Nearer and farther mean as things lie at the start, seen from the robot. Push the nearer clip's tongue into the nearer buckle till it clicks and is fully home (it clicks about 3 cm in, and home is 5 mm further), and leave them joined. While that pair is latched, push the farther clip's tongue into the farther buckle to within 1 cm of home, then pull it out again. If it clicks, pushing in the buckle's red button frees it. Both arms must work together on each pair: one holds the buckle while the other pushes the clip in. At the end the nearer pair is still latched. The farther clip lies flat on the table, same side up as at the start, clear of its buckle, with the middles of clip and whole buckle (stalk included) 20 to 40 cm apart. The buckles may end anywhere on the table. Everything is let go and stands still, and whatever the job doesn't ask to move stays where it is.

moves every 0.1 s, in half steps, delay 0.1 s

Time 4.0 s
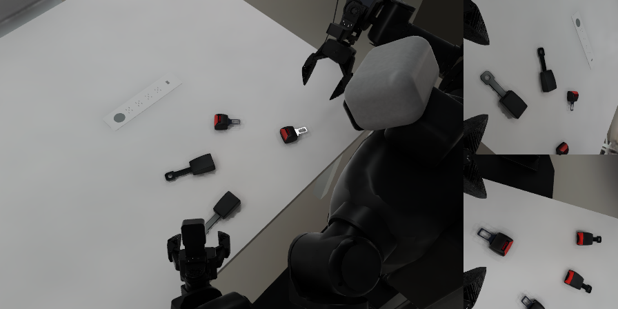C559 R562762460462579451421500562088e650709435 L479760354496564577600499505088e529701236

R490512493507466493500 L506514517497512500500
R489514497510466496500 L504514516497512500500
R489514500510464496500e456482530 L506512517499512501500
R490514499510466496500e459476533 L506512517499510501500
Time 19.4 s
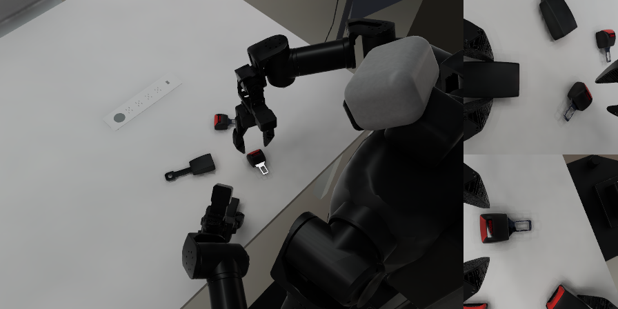C559 R517788429509597477407500463066e590699443 L497800385518573566596500472049e508724266

R506504517503490500506 L501510493
R503504517503490500500 L501510493
R503504514503490500500 L501510493
R500502514503494500500 L501510493
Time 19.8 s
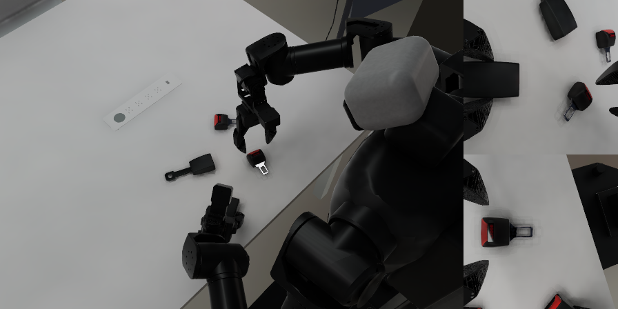C559 R518789430511597477410500456073e588698442 L497800385518573566596500472049e508724266

R499500510 L501510493
R497498509 L501510493
R499500507 L501510493
R499500507 L501510493
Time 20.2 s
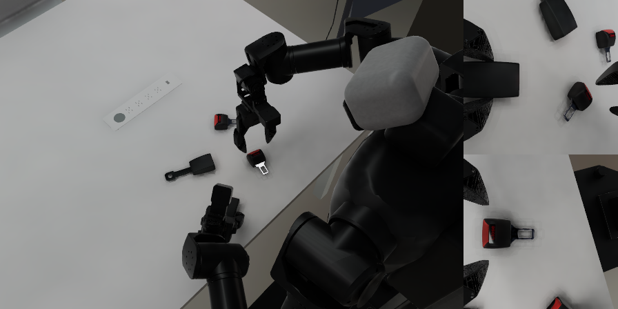C559 R518789431511597477411500455073e587698442 L497800385518573566596500472049e508724266

R499500504 L501510493
L501510493
L501510493
L501510493
L501510493
R499514499 L501510493
R497528497500502500500 L501510493
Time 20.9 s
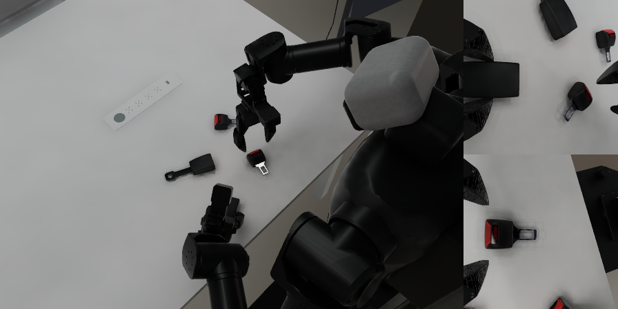C559 R518790432511597478411500455073e587698442 L497800385518573566596500472049e508724266

R500536494 L501510493
R506536491 L501510493
R507530493499502499500 L501510493
R506524494 L501510493
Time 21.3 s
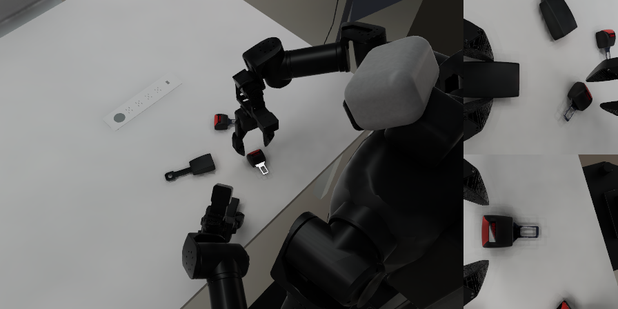C559 R517795431510597478410500456073e585700439 L497800385518573566596500472049e508724266

R506520494 L501510493
R504516493 L501510493
R504514496 L501510493
R504514496 L501510493
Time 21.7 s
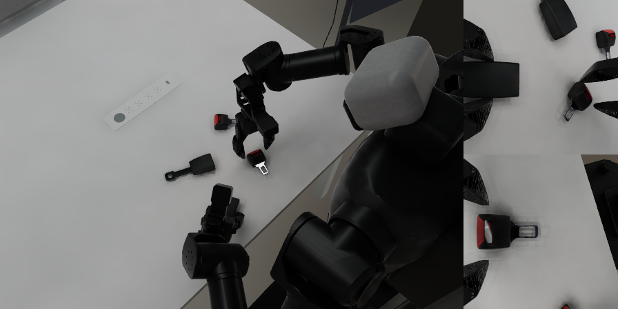C559 R518798431510597478410500456073e584701438 L497800385518573566596500472049e508724266

R504516496 L501510493
R506516494 L501510493
R504510496 L501510493
R504506496500500500460 L501510493
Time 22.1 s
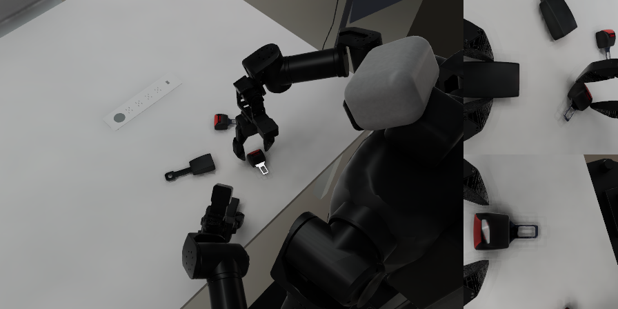C559 R518801431510597478410500456073e583702437 L497800385518573566596500472049e508724266

R503502497500500500460 L501510493
R503502497500500500460 L501510493
R503502497500500500460 L501510493
R503502497499500499460 L501510493
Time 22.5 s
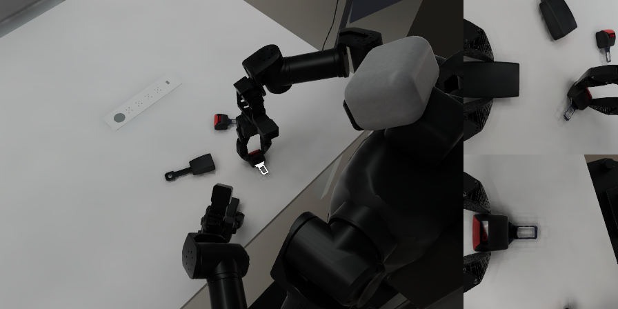C559 R518801430510597478410500456051e583702437 L497800385518573566596500472049e508724266

R503502497499500499460 L501510493
L501510493
L501510493
L501510493
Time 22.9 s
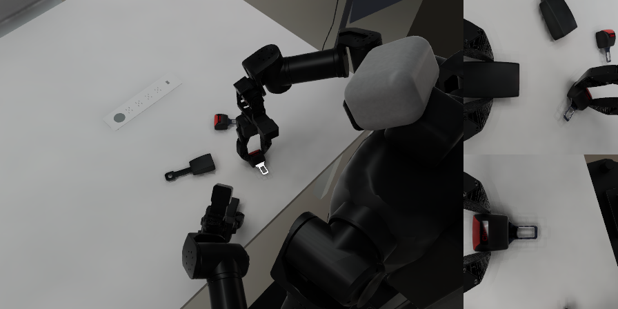C559 R518801430510597478410500456051e584702437 L497800385518573566596501472049e508724266

L501510493
L501510493
L501510493
L501510493
L501510493
R499492496500512500490 L501508493
R496482493500522500490 L501508493
R486478483499530501490 L501508493
R473476473497534503490 L501506493
R470484465496534501490 L501504493
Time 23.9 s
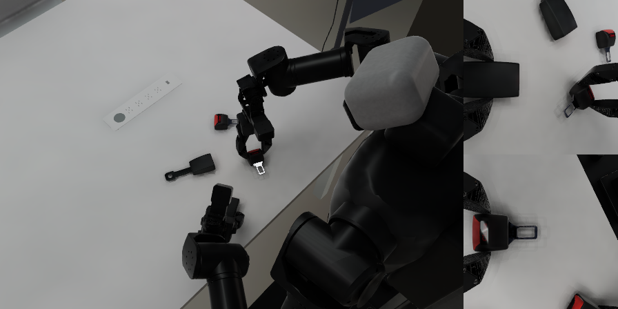C559 R517799430507597478404501473051e589703440 L497800385518573565596500472049e508724266

R471490466496534501490 L503504494
R473496465497536503490 L501502496
R471498463497536503490 L501502496
R474500463497532503490 L501500496
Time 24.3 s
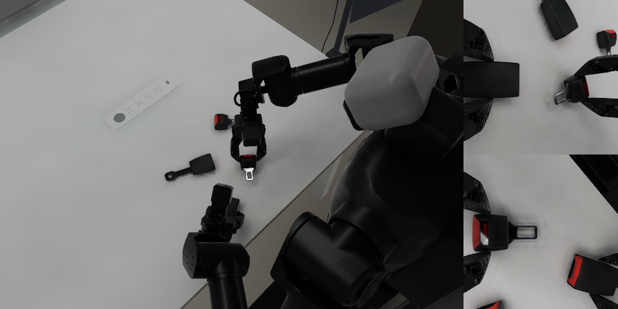C559 R512798425501597477400501499051e592706439 L497800385518574565596500473049e508724266

R476500468499530501490
R481500473499520501490
R483500478497516503490
R486500483499516501490
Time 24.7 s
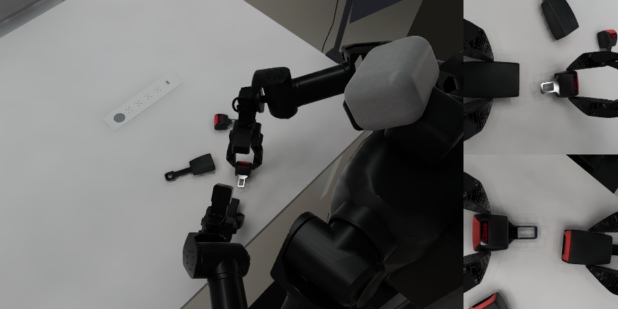C559 R508799419496597477402501518051e592709437 L497800385518574565596500473049e508724266

R489498483499514501490 L501498499
R489496486499508501490
R490498490 L500502500
R490498490e499510490 L500506500
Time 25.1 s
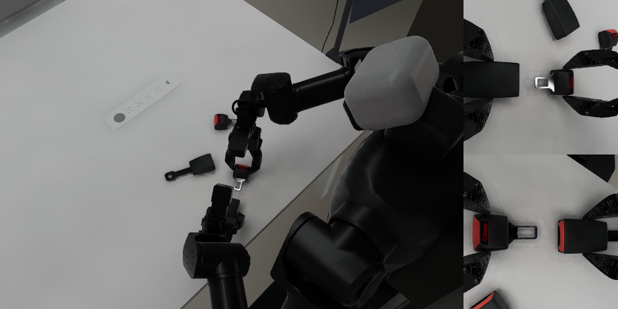C559 R507800417495597476404501526051e592711435 L497800384518574565596500473049e508724266

R493500490e500510492 L500508500
R494502492 L500510500
R494500497 L500510497
R494498500 L500510497
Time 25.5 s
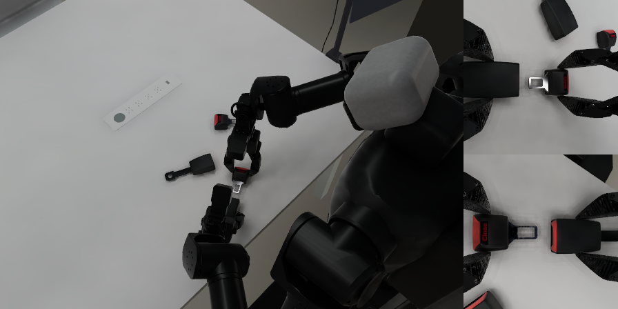C559 R506800415494597476404501527051e592712434 L497800385518573565596500473049e508724266

R496498501 L501510496
R496498501 L501508496
R497498503 L500508494
L500510494
L501510496
L501508496
R493498493503500500490 L500508494
R487498485506500500490 L500510494
R490498476 L500510494
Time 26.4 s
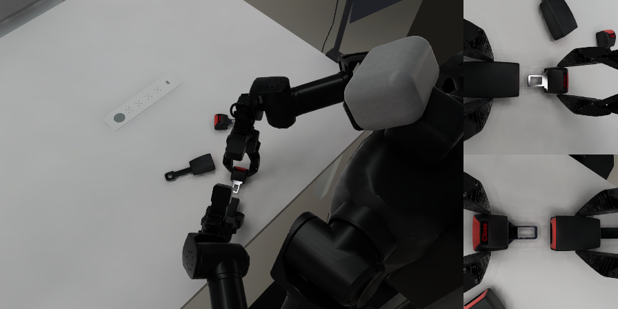C559 R505800415494597478404500528051e591713433 L497800385518573566596500473049e508724266

R494498477 L500508494
R497500480 L500508494
R497502477 L500510494
R497502475 L500510494
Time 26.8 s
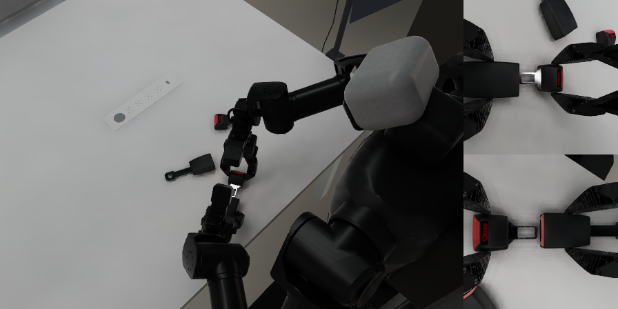C559 R503800411494598479404500527051e589713432 L497800385518573566596500473049e508724266

R497502475 L500508494
R496502473 L500508494
R496502473 L500510494
R496502473 L500510494
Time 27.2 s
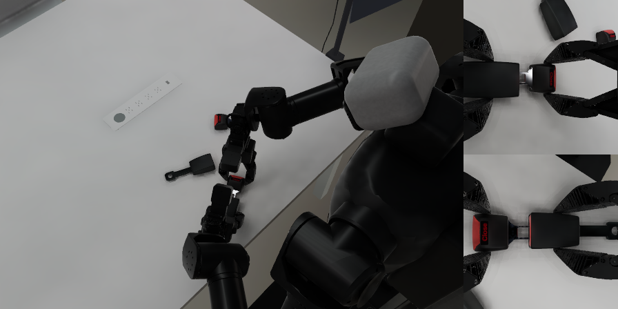C559 R502800407494598479404500527051e588714430 L497800385518573566596500473049e508724266

R496500473 L501508496
R494500472 L503508494
R494500469 L503510494
R496500473 L503510494
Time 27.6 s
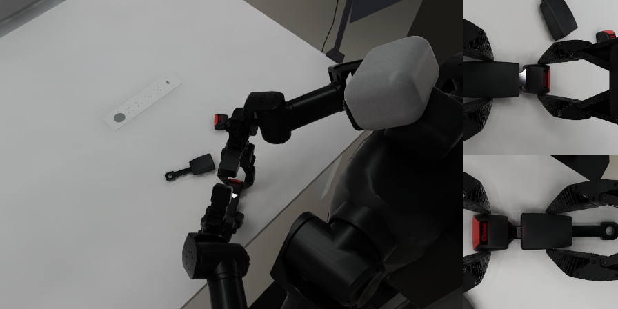C559 R501800404494598480404500528051e586714428 L497800385518573566596500473049e508724266

R497500483 L503508494
R500500492 L503508494
R500500492 L503510494
R503500497 L503510494
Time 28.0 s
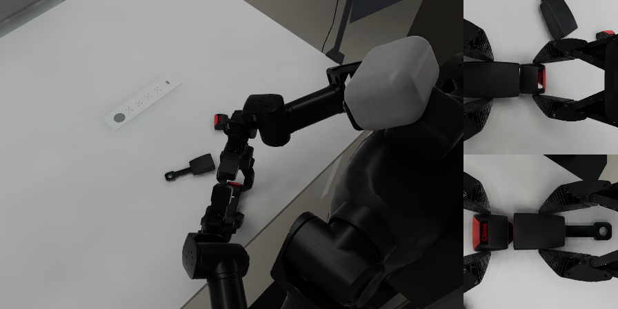C559 R501800402494598479404500527051e586715428 L497800385518573566596500473049e508724266

R504500501 L503508494
R504500504 L503508494
R504500507e502490513 L503510494
R506500508e502488513 L503510494
R507498510 L503508494
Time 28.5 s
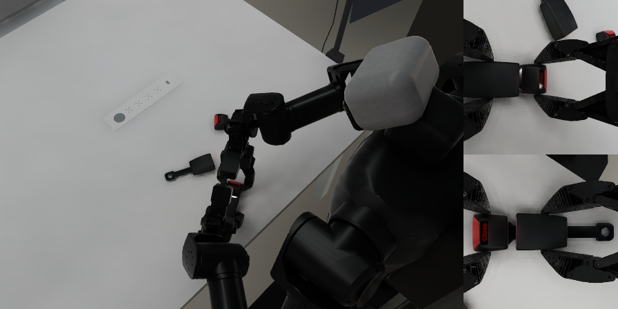C559 R501800403494598479404499527051e586714429 L497800385518573566596500473049e508724266

R506500506 L503508494
R504500504 L501510493
R503500503 L501510493
R503500503 L501508493
R503500503 L501508493
R503500503 L501510493
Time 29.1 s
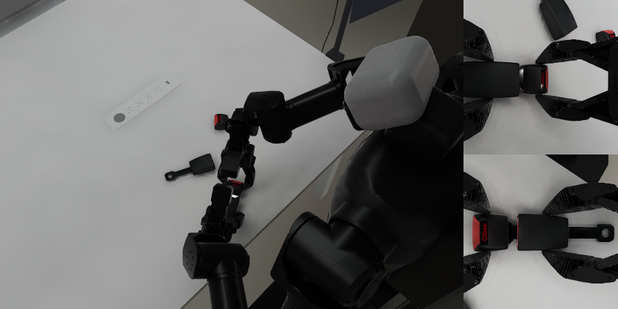C559 R502800403494597479403499526051e586713430 L497800385518573566596500473049e508724266

L500510494
L500508494
L500508494
L500510494
R499502496 L500508494
R497502492 L499506493
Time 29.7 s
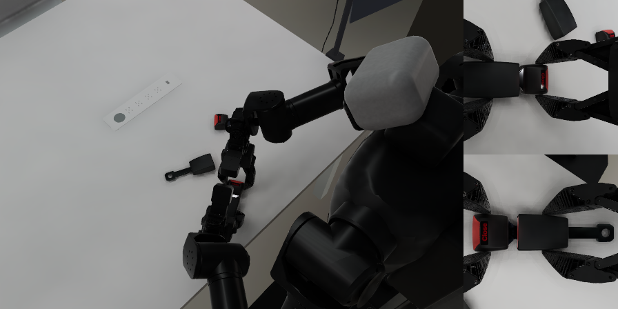C559 R502800404494597479404500526051e586713430 L497800385518573566596500473049e508725266

R496502487 L499504493
R496500484 L499502493
R496500482 L500502494
R494502480 L500500494
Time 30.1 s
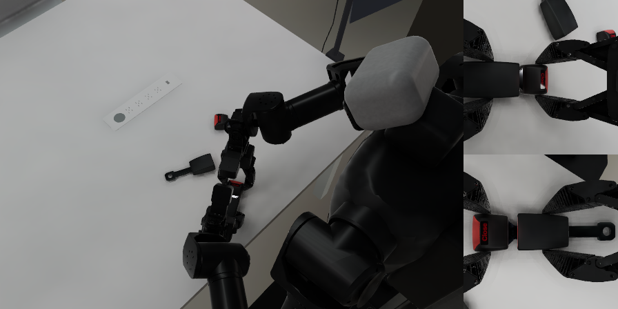C559 R502800403494598479404500528051e586713429 L497800385518574565596500473049e508724266

R494500480
R496500484
R496502490
R496502490
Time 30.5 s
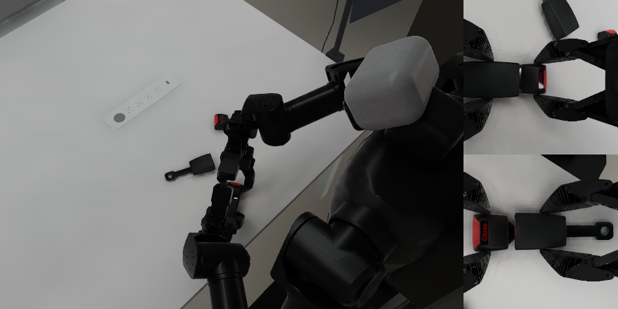C559 R501800402494598479404500528051e585713429 L497800384518574565596500473049e508724266

R497500492
R499500493
R499500493
R499500496
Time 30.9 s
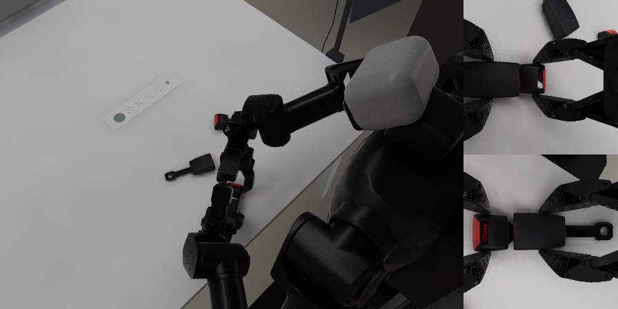C559 R501800401494598479404500527051e585714428 L497800384518574565596500473049e508724266

R499500496
R499500496
R499500496
hold
R500500497499500501524 L501500501500500500527
R500500497499500501524 L501500501500500500527
R500498497499500499521 L501500501500500500524
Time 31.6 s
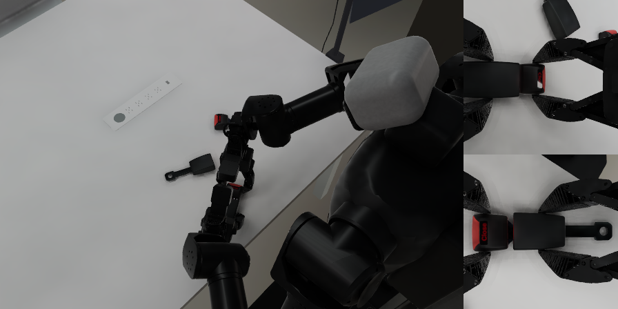C559 R501801400494598479404499527058e585714428 L497800384518574564596500473057e508724266

R501500504500502497509 L499498504501500501511
R501500504 L499498504
R501498504
R500498503
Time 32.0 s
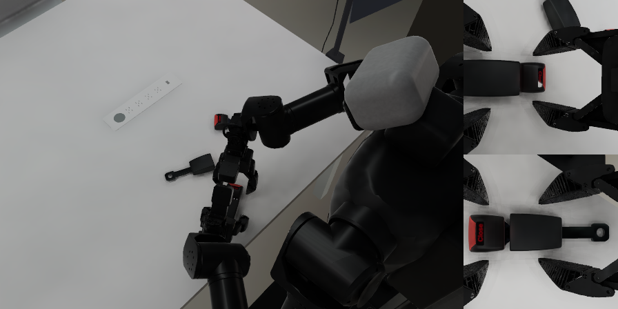C559 R501801400494597479404500527073e585714428 L497800384518574564596500473074e508724266

hold
R500488506 L499488499
R501476510 L496478496
R499466521504488501500 L490470499497506500500
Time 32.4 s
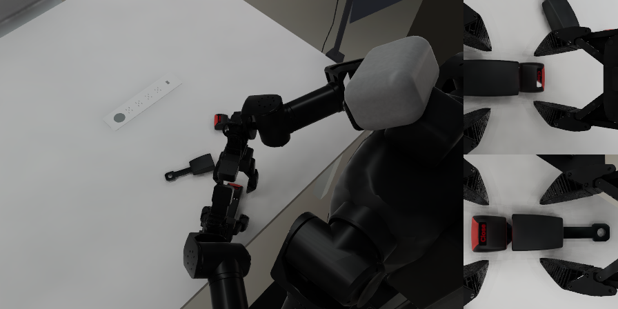C559 R501799401495598478404501527073e585713429 L497799384518574565596500473074e508724266

R497464528507478501500 L486466503496512501500
R495468540511468500500 L482464516494516503500
R495474545513464498500 L483468520493520504500
R493480552516462498500 L478474526492522506500
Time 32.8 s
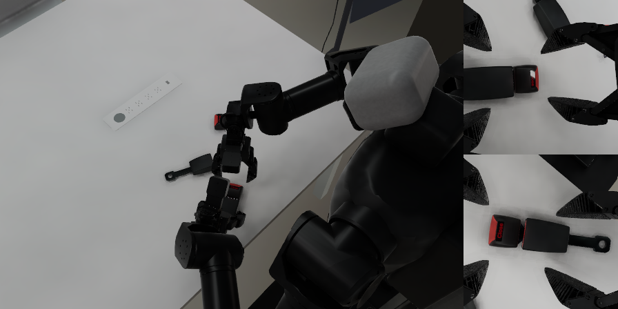C559 R501792406498598481400500510073e584708433 L495793385523577560594499465074e502722268

R493482555517462500500 L475478526492520506500
R493486555517462503500 L476482530493520504500
R493488555517464503500 L479484530493520504500
R495490557517464503500 L476488530493520507500
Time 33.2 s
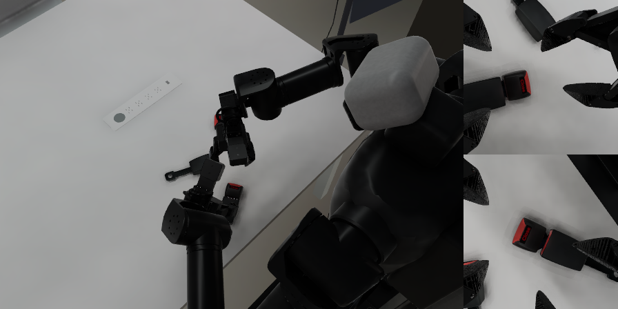C559 R500789415501600491402500482073e580701436 L491789390529581551587499451074e492720278

R493490558516462504500 L479486533493520507500
R492492557514462506500 L480488534493520504500
R493494558514464506500 L480490534494520506500
R495496559514464506500 L478492534494520506500
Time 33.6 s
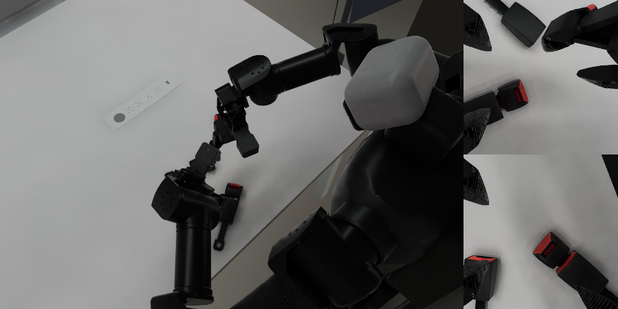C559 R498787424499600499410499456073e578695438 L487787396533584543580500439074e486718288

R495496559516462507500 L482492533494520506500
R495496559514462508500 L479494536493520507500
R495496557513464507500 L480494534493520507500
R495498559513464507500 L482494535494520506500
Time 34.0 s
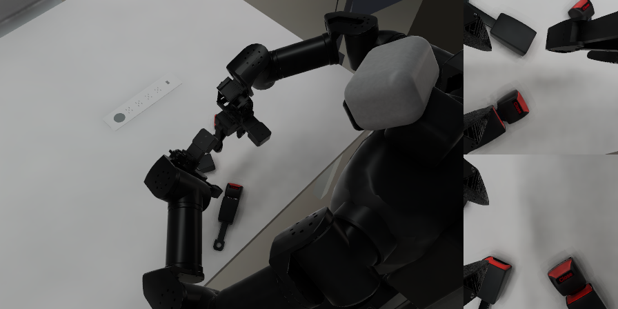C559 R497786434493600506426498433073e577690440 L484786402535587534570500428074e482716299

R495498559511462508500 L480496534494520506500
R495500557511462508500 L479498533494518509500
R496500558511464511500e504484510 L479498536494518509500
R496500558510464510500e509486511 L480500534496520507500
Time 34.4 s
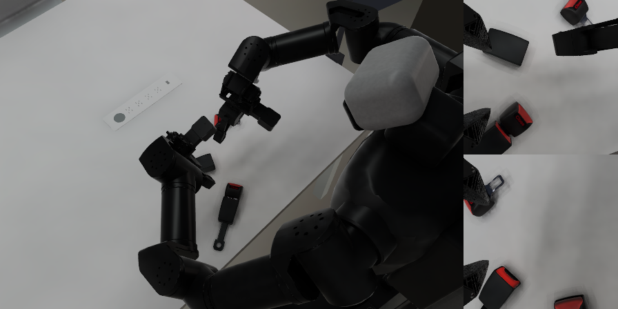C559 R495785444483598509447499415073e577685441 L480785409535590526559500419074e480713311

R498502554507462510500 L480500534496520507500
R492500551507462513500 L480502531494520509500
R499504552507464510500 L482502533496518507500
R502504535506478506500 L487500521496510504500
